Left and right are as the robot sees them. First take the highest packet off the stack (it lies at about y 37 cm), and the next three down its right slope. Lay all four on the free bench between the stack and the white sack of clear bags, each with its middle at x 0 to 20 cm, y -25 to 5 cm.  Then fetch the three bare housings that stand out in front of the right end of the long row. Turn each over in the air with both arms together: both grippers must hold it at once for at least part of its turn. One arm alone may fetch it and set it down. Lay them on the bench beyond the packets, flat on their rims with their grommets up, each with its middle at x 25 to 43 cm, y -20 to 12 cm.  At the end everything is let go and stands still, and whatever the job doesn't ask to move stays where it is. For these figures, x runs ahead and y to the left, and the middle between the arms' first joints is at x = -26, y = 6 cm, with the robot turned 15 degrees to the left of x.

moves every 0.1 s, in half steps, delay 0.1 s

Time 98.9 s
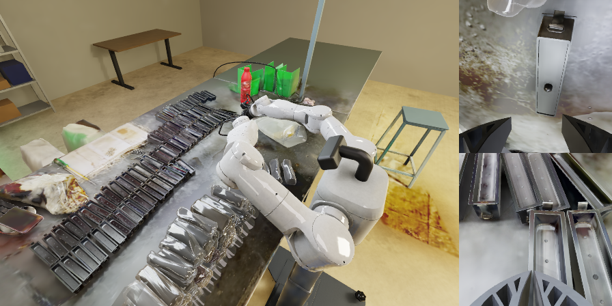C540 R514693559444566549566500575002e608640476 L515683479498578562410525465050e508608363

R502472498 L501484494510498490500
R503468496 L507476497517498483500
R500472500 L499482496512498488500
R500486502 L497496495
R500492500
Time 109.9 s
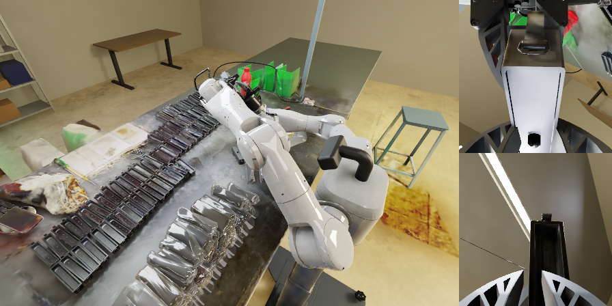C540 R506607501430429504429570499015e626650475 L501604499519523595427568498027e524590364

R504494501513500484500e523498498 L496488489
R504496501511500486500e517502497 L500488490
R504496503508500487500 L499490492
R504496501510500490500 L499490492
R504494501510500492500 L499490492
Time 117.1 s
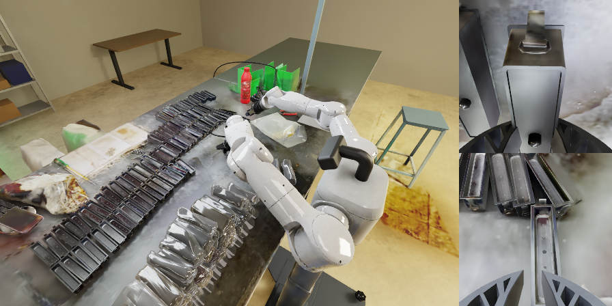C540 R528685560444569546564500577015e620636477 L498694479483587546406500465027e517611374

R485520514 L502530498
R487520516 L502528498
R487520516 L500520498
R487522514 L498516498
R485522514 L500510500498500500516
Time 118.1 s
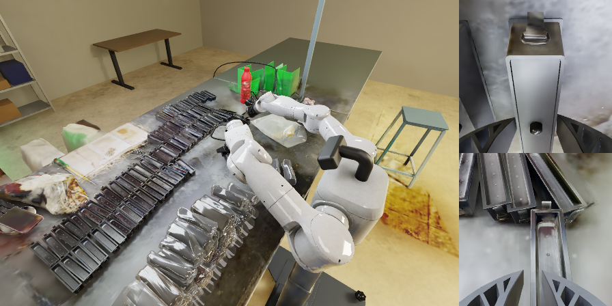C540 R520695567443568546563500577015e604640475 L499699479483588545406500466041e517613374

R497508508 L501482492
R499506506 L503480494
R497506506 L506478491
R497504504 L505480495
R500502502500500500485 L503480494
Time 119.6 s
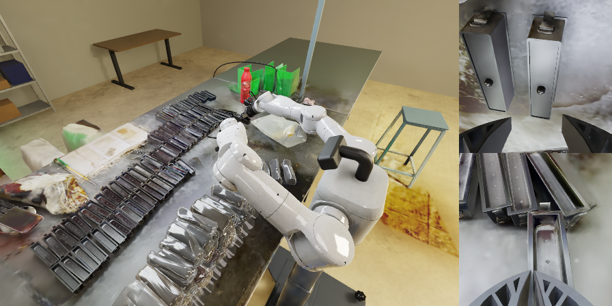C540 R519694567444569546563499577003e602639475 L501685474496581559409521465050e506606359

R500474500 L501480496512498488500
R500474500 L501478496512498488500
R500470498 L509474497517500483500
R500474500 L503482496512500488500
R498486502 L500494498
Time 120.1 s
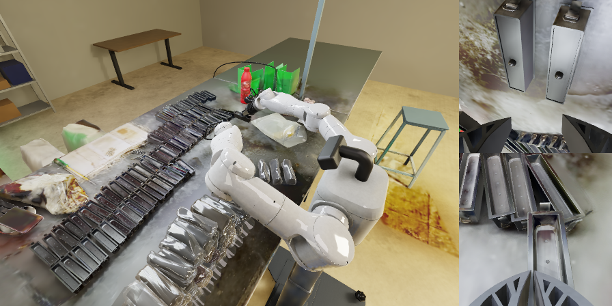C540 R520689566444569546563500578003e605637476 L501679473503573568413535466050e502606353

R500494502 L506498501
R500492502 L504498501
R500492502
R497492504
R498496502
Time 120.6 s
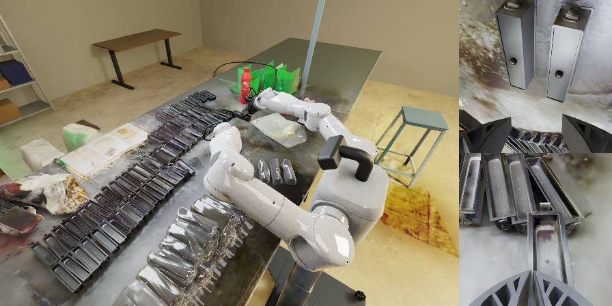C540 R520689566444569546563500577003e605637476 L501679473504573568413536467050e501606352

hold
hold
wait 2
L506500503500500498500e502500502
L521496510504500489500e501502504
L541490520510502475500e501504506
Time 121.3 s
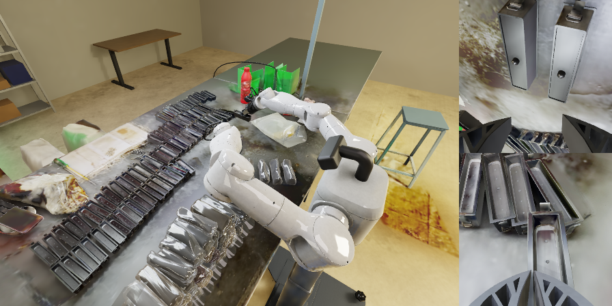C540 R520688566444568546563500577003e605637476 L504679474507572569414539468050e501606352

L554480530516502466500e501508508
L561470535522502459500e500510510
L566456542527500452500e502510513
L557442543530498448500e502512513
L547424545534498447500e501514514
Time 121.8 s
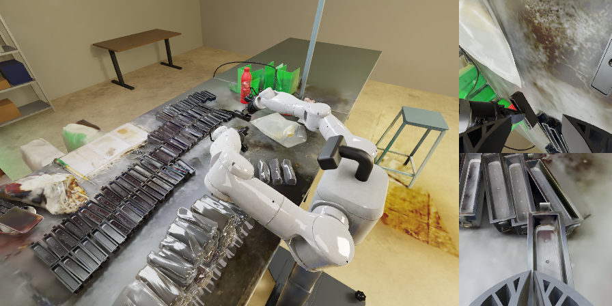C540 R520688566444568546563500577003e605637476 L520667484532546583437576483050e502608354

L527410543538494446500e501514514
L505402538542490447500e503514515
L485400530543486451500e503516515
L464402520543484455500e503516515
L450408509542482459500e503516515
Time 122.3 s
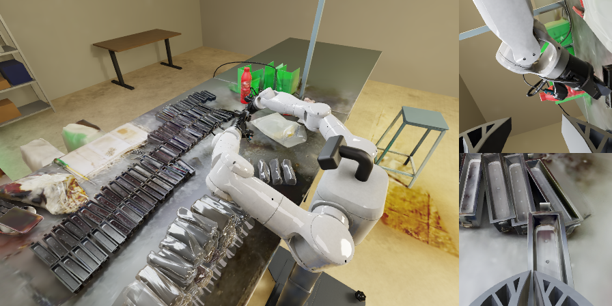C540 R520688566444568546563500577003e605637476 L521638493534492594479597515050e502612358

L439420499541480465500e504514513
L438432493536480470500e504514513
L439448487531482475500e502512511
L446460484526484482500e503510509
L460476487518488489500e503508507
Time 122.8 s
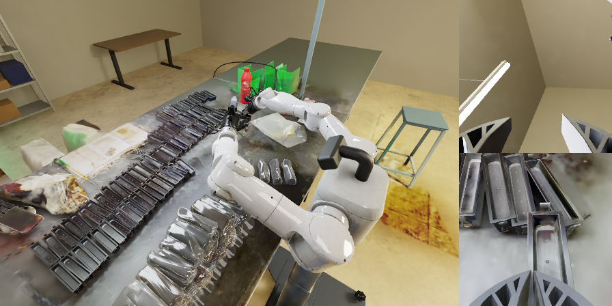C540 R520688566444568546563500577003e605637476 L505620490512456589499590545050e503614360

L477488492509492494500e501504504
L490500498e502502502
hold
hold
hold
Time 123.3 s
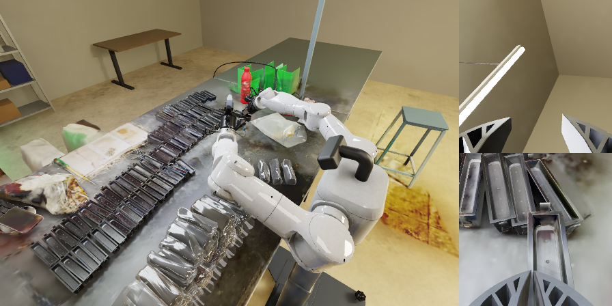C540 R520688566444568546563500577003e605637476 L502619489507452587500588548050e503615360

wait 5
R496496497498500502497e500500500
R488488488494500509497e504498501
R476478475487500516497e512498502
R468464464482500523497e518496503
R457446454478500531497e526496505
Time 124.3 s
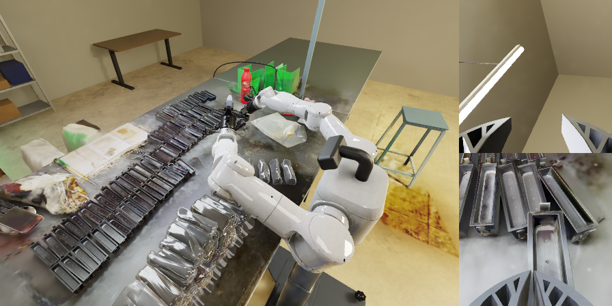C540 R514683561436565541563514577003e607636476 L502619489507452587500588548050e503615361

R455430443475498536497e532494504
R453412433471498539497e536494504
R457398423469496539497e538494503
R461382414467490539497e538494501
R472370410467488539497e540494501
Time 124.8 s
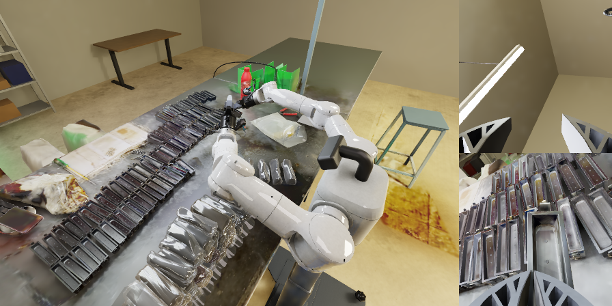C540 R502661542415548522548554569003e615635477 L502619489507452587500588548050e503615361

R482362405469486539497e543496500
R494362399471482535497e545496498
R506366399474480532497e541496497
R515372403477480528497e539496497
R522384409481480525497e535496496
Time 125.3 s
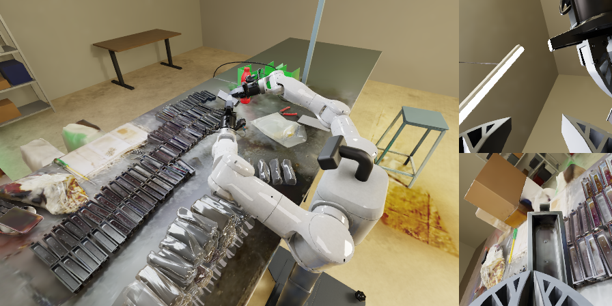C540 R500626517403523498518581555003e624634476 L502619489507452587500588548050e503615361

R525400417486482520497e531498495
R527420430489484514497e525498496
R522440447492488511497e519498497
R515466470495494507497e513500498
R508488489e506500499
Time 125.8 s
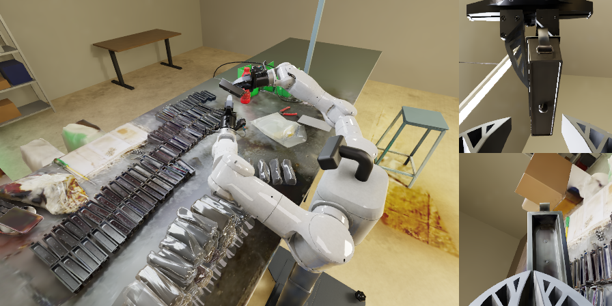C540 R505607500402509484500588548003e630633476 L502619489507452587500588548050e503615361

hold
R501504504
R502504502
R502504502
hold
hold
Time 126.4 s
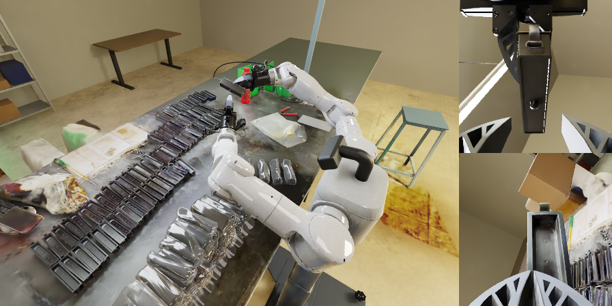C540 R506607501402509484500588548003e631633475 L502619489507452587500588548050e503615361

hold
L501494508
L501490516
L504486521
L506486523
L506486523
L508488522e522494524
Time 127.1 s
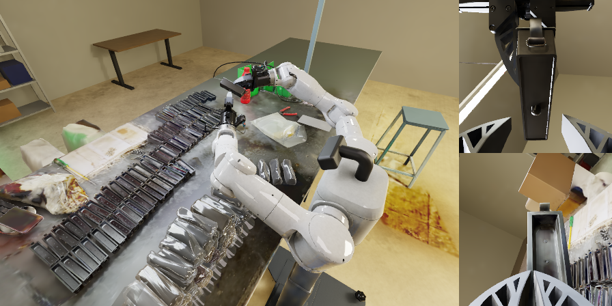C540 R506608501402509484500588548003e631633475 L502616494507452588499588548050e505615364

L508486524e524494525
L510484526
L504486523
L503490519
L505494515
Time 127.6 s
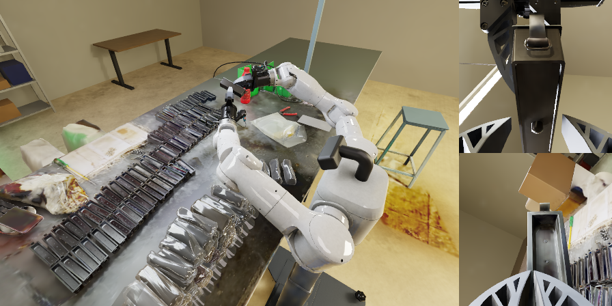C540 R506608501402509484500588548003e631633475 L503613500507452588499588548050e509615368

L504494511
L503498507500502498460
L502498502500502498460e509496508
L502500500500502498464e507494505
L504498501500500502473
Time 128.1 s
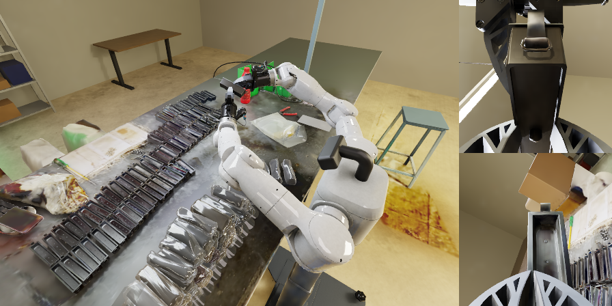C540 R506608501402509484500588548003e631633475 L503612501507452587501588548028e511616370

L504498501500500500473
L504498501500500500473
R498498500491500515497 L500496498491502515490
R498496500483500527497 L498494498481502527490
R500500500478500533497 L499494496476500534490
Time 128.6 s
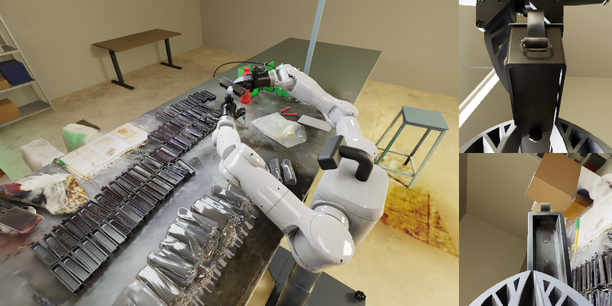C540 R505607501401498484491590543003e632635475 L502611501511458590492590543028e511612368

R502500498478500533497 L501494496478500535490
R500500498476500532497 L499494496477502537490
R500500500476500532497 L499494496475502536490
R500498500478500533497 L499492496476500534490
R502498500478500533497 L498492498478500535490
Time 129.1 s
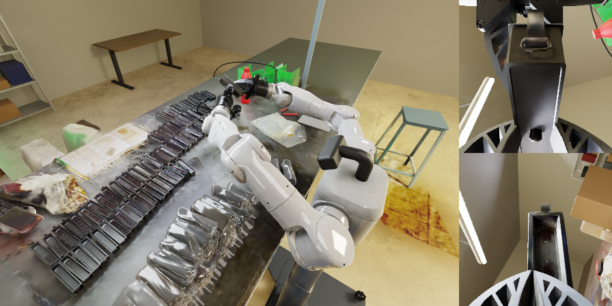C540 R506606501407466487464590524003e635640474 L502609500521483596464590524028e514600364

R500498502476500534497 L498492498477500537490
R500498502476500534497 L498492500475500536490
R500498502476500532497 L498492500476500534490
R500498502478500533497 L498492500478500535490
R500498502478500535497 L498494500477500537490
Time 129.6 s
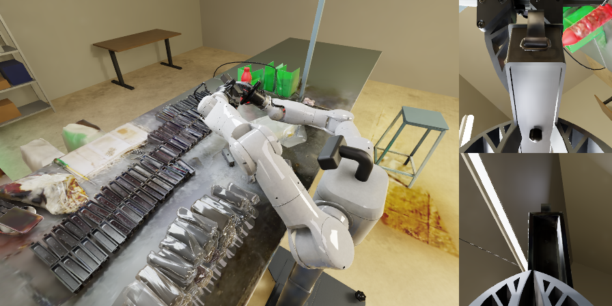C540 R506606501422438497438578506003e631645475 L502607500523509597439579507028e520593364

R500498502476500534497 L498494500477498537490
R500498502484500520514 L498496500486498522490
R500498502495500505513e490518498 L498498500497500508490
R499498504500502500510e498512498
hold
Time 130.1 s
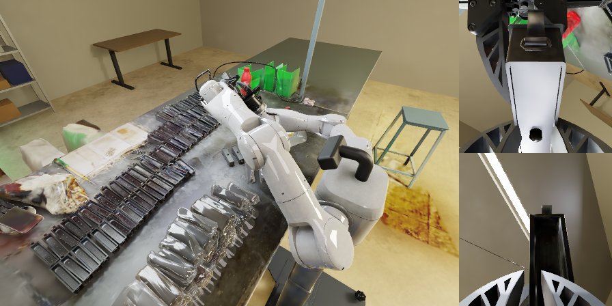C540 R507606501432427504427568498015e626650475 L502606500520523595427568499028e524591365

L496500499
L496498499
hold
L495492493
L496488487
L495486485
R500500498505500493500 L496486487
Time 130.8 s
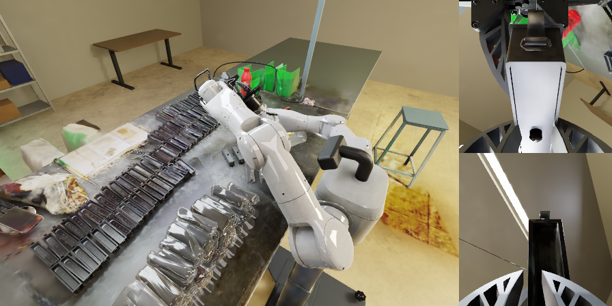C540 R506606501432427505427568499015e626651475 L501605498520522595427568499028e524590364

R500502498511500486500 L496488487
R504498501513500484500e521498498 L496488487e491494484
R502498500511500486500e517502497 L496490489e489494484
R504498503508500487500 L499488492
R504498501508500487500 L499494492
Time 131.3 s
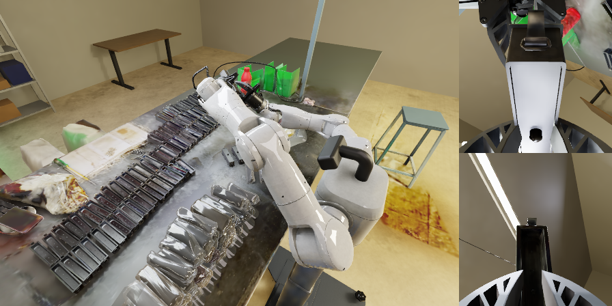C540 R506606501422437498437578505015e629650474 L500602496520522595427568499028e523588361

R504496501508500489500 L501492492
R502496498508500491500 L499492492
R502498498508500491500 L501494492
R502498498508500491500 L501494494
R502498500505500493500 L503494496
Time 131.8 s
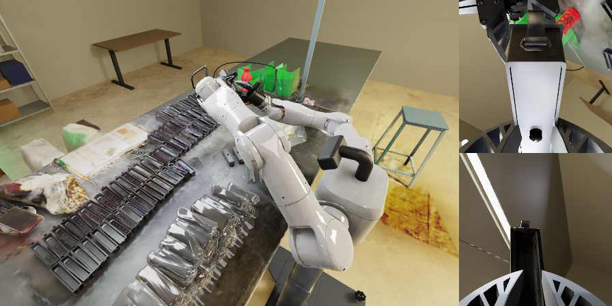C540 R506606501417444494444582510015e631648474 L500601494520523595427568499028e523587360

R502500500503500494500 L501494496
R502500500505500495500e504506499 L501492494
R502500498505500493500e504506499 L501492494
R502498500503500492500 L501494494
R502500498505498493500 L501494494
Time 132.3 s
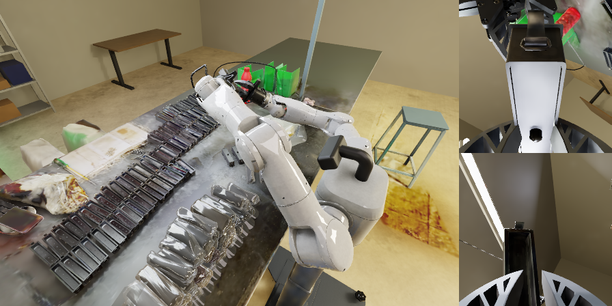C540 R506607501414450493449585513015e633647474 L499599493520522595427568499028e523586359

R502498498507500493500 L501494494
R504498503505502493500 L501494494
R504496501505500493500 L501496494
R502496498505500493500 L501496494
R502496502 L503496496
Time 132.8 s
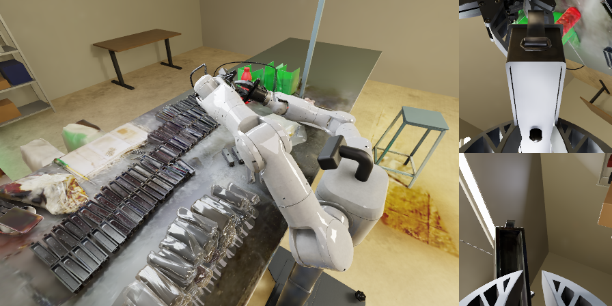C540 R505607501410456490455588517015e634646474 L499598492520522595427568499028e523586358

R502496500 L502498498
hold
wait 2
R503506496505498497500e504498499
R506528487515500484500e517496497
R511558484528504466500e534492492
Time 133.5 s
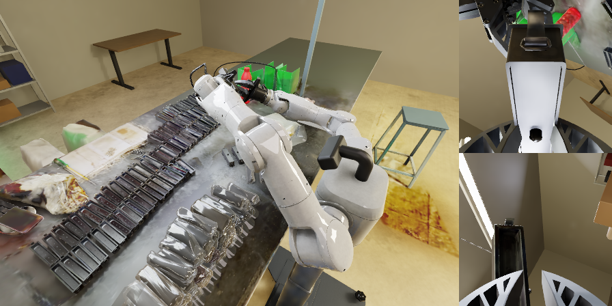C540 R506609500408462488460589522015e636645474 L499598492520522595427568499028e523585358

R522586482541506451500e547486488
R540608495551512440500e556478484
R560622519561518432500e563470479
R583622545568524425500e561462474
R607604574573532424500e560458472
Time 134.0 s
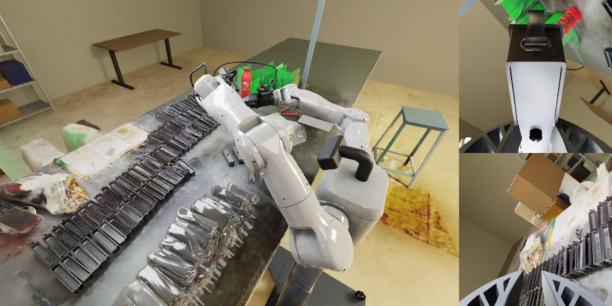C540 R518638502403524497516573566015e648639470 L499598492520522595427568499028e523585358

R622570593572534428500e552458471
R627536596569534435500e543460473
R614502588562530448500e535458474
R590484565548522460500e526462480
R556486538529514477500e514478488
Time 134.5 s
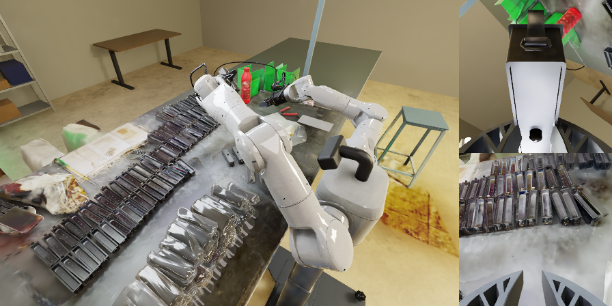C540 R547647525433557548562506579015e658631464 L499598492520522595427568499028e523585358

R522494512512506492500e507492495
R504502501
hold
hold
hold
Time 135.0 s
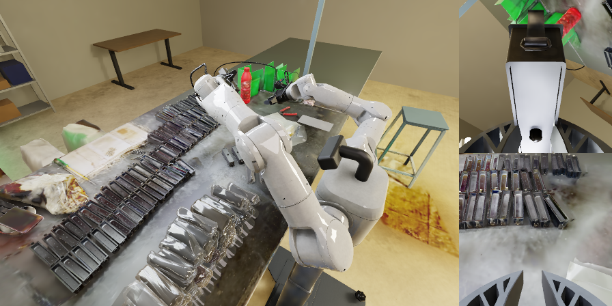C540 R550646527437557552564500577015e660629463 L499598492520522595427568499028e522586358

hold
L498516502496498501490e500502502
L493564503483498505490e493510507
L489628504470498511490e485524516
L484682499459496515490e480538523
L484718489449498521490e475548528
L482732474445500525490e474556532
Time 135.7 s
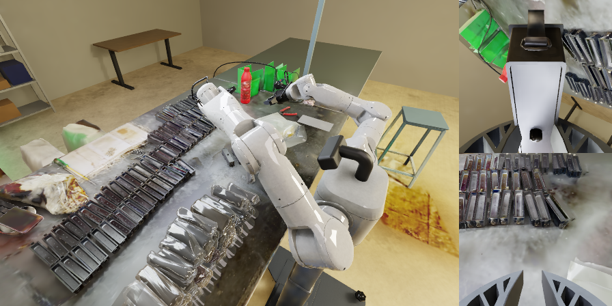C540 R550646527437557552564500577015e660629463 L495632490512552585418554478028e519592361

L478730464446500529490e474562532
L476714453448502531490e476564530
L481690450454504530490e479564527
L482658454462504530490e484560523
L485624459469506527490e487552518
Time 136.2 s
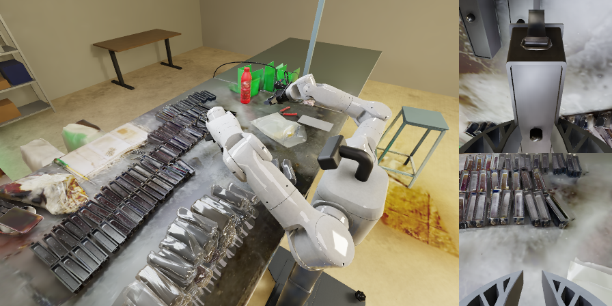C540 R550646527437557552564500577015e660629463 L486681479490583555408513463028e514605368

L491590470476506520490e491542515
L497554485486502512490e496528509
L503522496e499512506
L502504500
hold
